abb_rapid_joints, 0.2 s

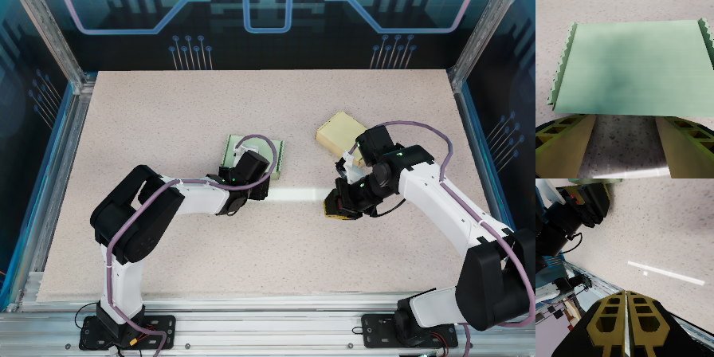R joints 18 80 59 -58 -33 20, 224 -133 135, -3 57 -82, 3 -82 -57, 0. L joints -40 113 59 2 -22 -24, 385 58 14, 67 -8 -74, -15 -99 -3, 76. Camera -163 7 951, 50 -1 -86, -1 -100 0
T_ROB_R: MoveAbsJ [18.5,80.3,59.1,-57.5,-33.1,20.5], vmax, fine, tool0;
T_ROB_R: g_MoveTo 0.0;
T_ROB_L: MoveAbsJ [-40.4,113.2,58.8,1.6,-22.2,-23.6], vmax, fine, tool0;
T_ROB_L: g_MoveTo 75.8;

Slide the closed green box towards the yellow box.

T_ROB_R: MoveAbsJ [18.5,80.2,59.1,-57.5,-33.1,20.6], vmax, fine, tool0;
T_ROB_L: MoveAbsJ [-39.1,113.8,61.0,2.9,-20.9,-22.4], vmax, fine, tool0;
T_ROB_L: g_MoveTo 76.4;
